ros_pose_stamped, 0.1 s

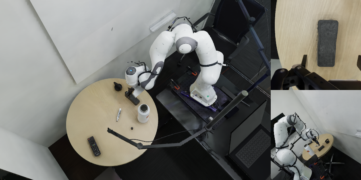R 335 415 106, -3 -1 -100, -6 100 0, 87. Camera -226 870 1582, 35 -30 -89, -65 -76 0
pose: {position: {x: 0.3353, y: 0.4155, z: 0.1059}, orientation: {x: 0.030, y: -0.999, z: 0.002, w: 0.015}}
gripper: {position: 0.0870}

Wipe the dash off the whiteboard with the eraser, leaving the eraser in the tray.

pose: {position: {x: 0.3347, y: 0.4153, z: 0.0528}, orientation: {x: 0.025, y: -1.000, z: 0.001, w: 0.002}}
gripper: {position: 0.0866}
